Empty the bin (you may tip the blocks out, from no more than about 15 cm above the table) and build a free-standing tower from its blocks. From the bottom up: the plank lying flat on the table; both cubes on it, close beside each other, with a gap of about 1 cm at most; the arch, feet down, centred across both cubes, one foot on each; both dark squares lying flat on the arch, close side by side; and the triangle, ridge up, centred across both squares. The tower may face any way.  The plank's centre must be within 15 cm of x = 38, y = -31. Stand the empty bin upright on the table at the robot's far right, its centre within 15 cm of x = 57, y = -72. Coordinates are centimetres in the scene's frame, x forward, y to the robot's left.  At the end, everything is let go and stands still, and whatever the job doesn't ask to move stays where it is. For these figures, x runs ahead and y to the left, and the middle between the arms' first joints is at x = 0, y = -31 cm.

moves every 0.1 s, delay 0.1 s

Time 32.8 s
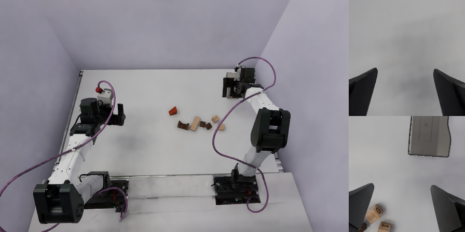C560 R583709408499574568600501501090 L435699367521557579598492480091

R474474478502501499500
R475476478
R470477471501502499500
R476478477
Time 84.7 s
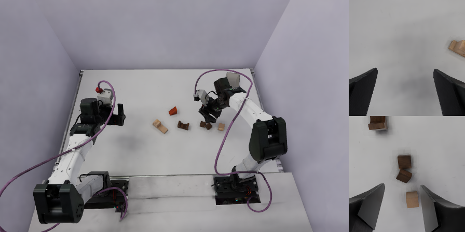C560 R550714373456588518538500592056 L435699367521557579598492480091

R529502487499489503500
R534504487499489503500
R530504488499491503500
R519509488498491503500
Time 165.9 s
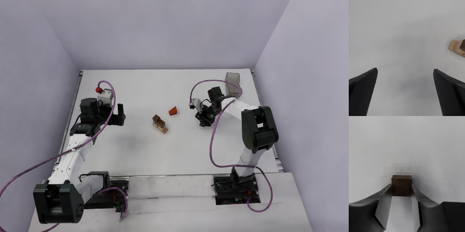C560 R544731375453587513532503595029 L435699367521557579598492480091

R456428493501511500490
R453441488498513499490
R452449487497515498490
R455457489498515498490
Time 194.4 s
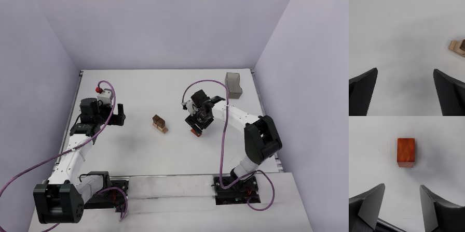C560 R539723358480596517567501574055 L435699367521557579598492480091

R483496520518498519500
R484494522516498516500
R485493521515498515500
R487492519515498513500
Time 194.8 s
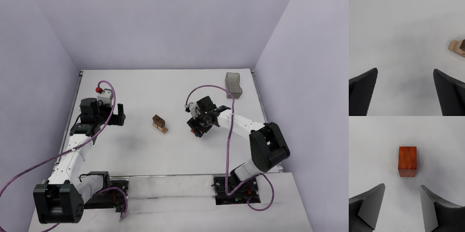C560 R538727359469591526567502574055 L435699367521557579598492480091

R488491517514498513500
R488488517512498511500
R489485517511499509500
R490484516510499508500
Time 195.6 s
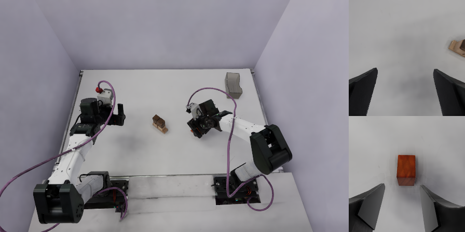C560 R537729360462587533567501574055 L435699367521557579598492480091

R493486511507499506500
R493486511507499506500
R493486511507499506500
R494487510506499505500
R495490508505499504500
R496492507504499503500
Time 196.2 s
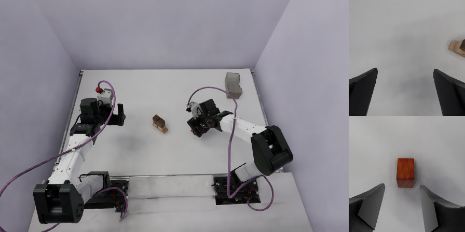C560 R536728361461585535567501574055 L435699367521557579598492480091

R496492507504499503500
R496491507504499503500
R496492507504499503500
R496492507504499503500
R496491507504499503500
R496492507504499503500
R496492507504499503500
R496492507504499503500
R496492507504499503500
R496492507504499503500
R496492506504499503500
R497493505503499503500
R498495503
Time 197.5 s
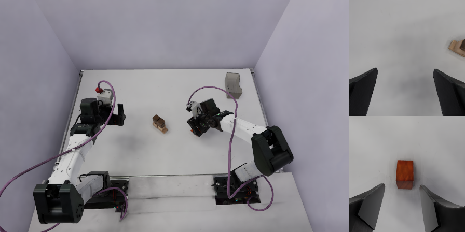C560 R535727362459584536567500575055 L435699367521557579598492480091

R499497502
R499498501
R499499501
R499507502
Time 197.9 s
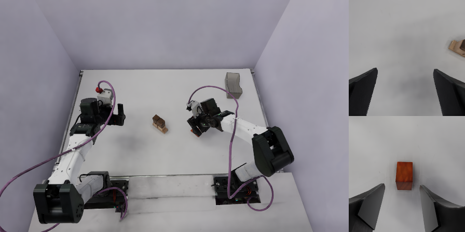C560 R535726363458583537566501575055 L435699367521557579598492480091

R499513503
R500517503
R500520502
R500520501
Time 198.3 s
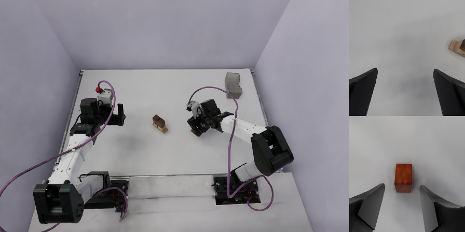C560 R535728363457582538566500575055 L435699367521557579598492480091

R500517501
R500516501
R500512501
R500513500
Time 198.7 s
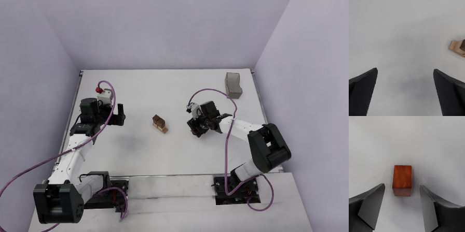C560 R535732364457582538566500575055 L435699367521557579598492480091

R500513499
R500514499
R500512498
R500509499
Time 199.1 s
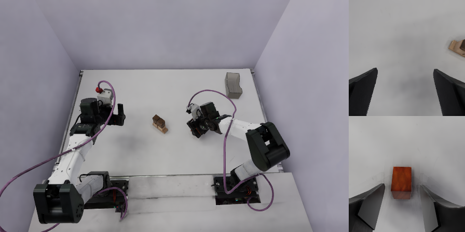C560 R535734364457582538566500575055 L435699367521557579598492480091

R500507499
R500507498
R500507498
R501508498
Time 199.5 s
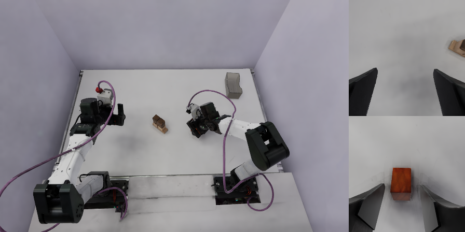C560 R535734364457582539566500575055 L435699367521557579598492480091

R501508498
R501508497
R501508497
R501508497
R501508497
R501508497
R501507497
R501504498
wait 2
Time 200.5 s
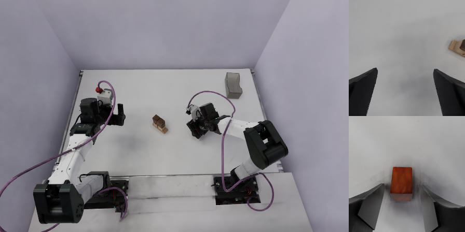C560 R535736364457583537566500575055 L435699367521557579598492480091

R500500500500500500461
R500500500500500500461
R500500500500500500472
R500500500500500499488
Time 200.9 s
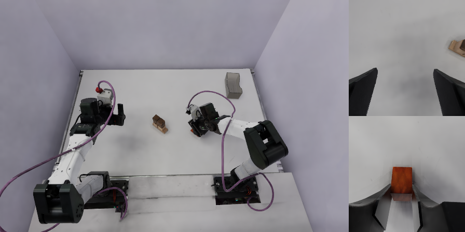C560 R535736364457582537566500575029 L435699367521557579598492480091

R500500500500500499488
R500500500500501500488
R499483500
R499466500
R491446501500500500490
R481428505
R468423507502499500490
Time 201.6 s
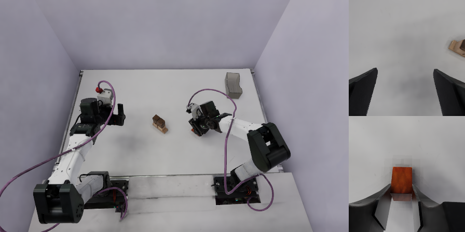C560 R535729364458583536566501575029 L435699367521557579598492480091

R462431501
R459442497497501498490
R458451497495502497490
R455460498495503496490
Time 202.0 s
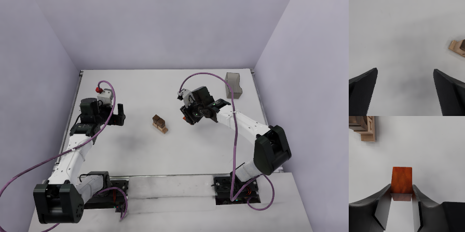C560 R521707368453579539563499578029 L435699367521557579598492480091

R452463499495503496490
R454469499497504496490
R458474500498504497490
R464479500498505497490
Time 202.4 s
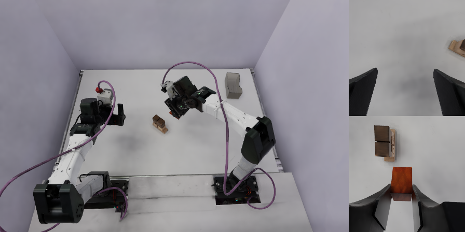C560 R503697369453581535561501579030 L435699367521557579598492480091

R464488501498504497490
R463494503499504498490
R464498502500503498490
R475498500500503498490
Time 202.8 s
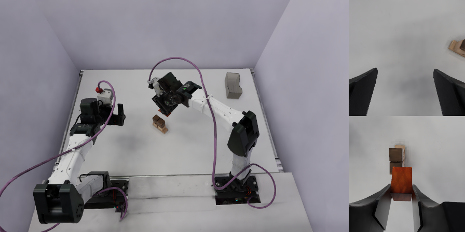C560 R490695370454582534561501579030 L435699367521557579598492480091

R485501500501503499490
R493504500502504500490
R495506500502503500490
R494510500502503500490
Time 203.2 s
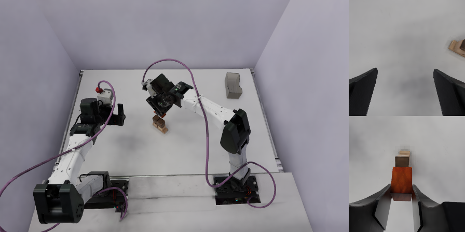C560 R486698371456583533561501579030 L435699367521557579598492480091

R493510500
R492509500502502501490
R493509500
R493508500
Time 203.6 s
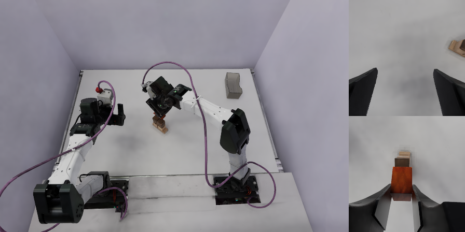C560 R485702370456584533562501579030 L435699367521557579598492480091

R493508500
R493506500
R494504500
R495502500
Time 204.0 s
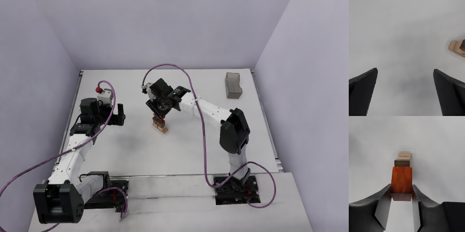C560 R485705371456583533562501579030 L435699367521557579598492480091

R495500499
R496500499
R496500499
R496500498
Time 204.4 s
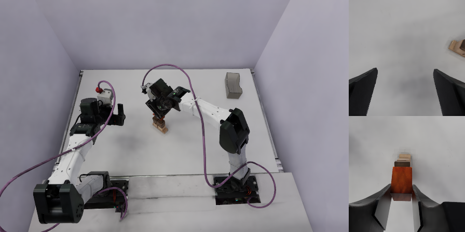C560 R484705371455583533562501579030 L435699367521557579598492480091

R497500498
R497500498
R497500498
R497500498
R497500498
R497500499
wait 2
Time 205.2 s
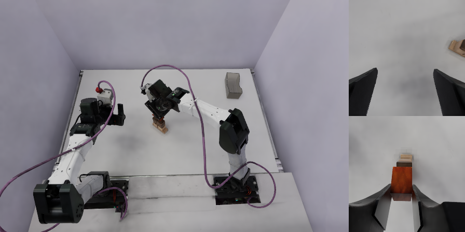C560 R483705370456583534562501578030 L435699367521557579598492480091

hold
R500505501
R500510501500502499490
R500509500
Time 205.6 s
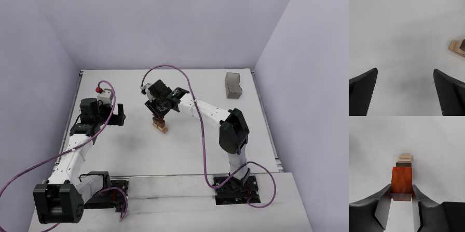C560 R483705370456583535563501578030 L435699367521557579598492480091

R500510500
R500508500500501499490
R500509500
R499509500
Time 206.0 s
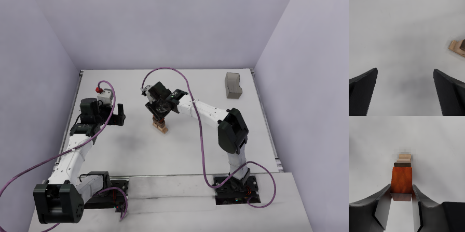C560 R484709370458584535564500577030 L435699367521557579598492480091

R499509500
R499510500
R499507500
R499504500
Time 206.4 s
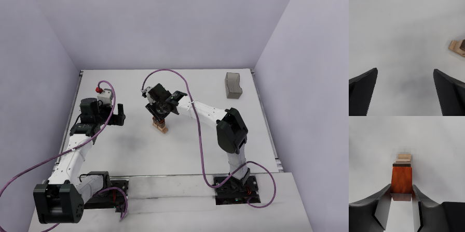C560 R484712370458584535564500577030 L435699367521557579598492480091

hold
hold
hold
hold
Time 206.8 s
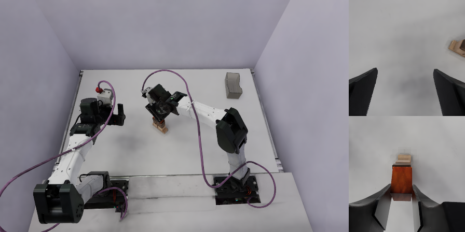C560 R484712371458584535564500577030 L435699367521557579598492480091

hold
R500500499500500500527
R500500500500500500527
R500500500500500500523
